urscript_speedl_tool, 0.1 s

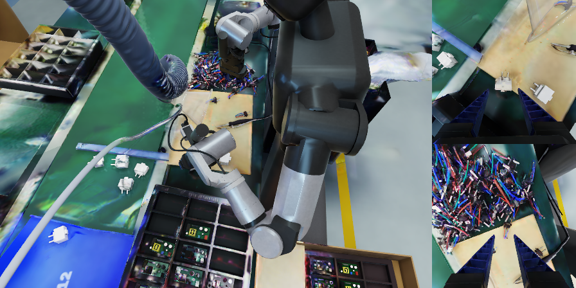R 79 837 866, 8 97 24, 87 5 -49, 44. L -73 841 470, -23 87 43, 88 1 47, 68. Camera 916, 0 84 54, 100 0 0

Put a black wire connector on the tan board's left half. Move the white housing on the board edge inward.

speedl(in_tool([-0.001, 0.011, 0.014, -0.14, 0.13, 0.24]), a=5) # right
rq_move(146) # right
speedl(in_tool([0.000, 0.000, 0.000, 0.00, 0.00, 0.00]), a=5) # left
rq_move(89) # left
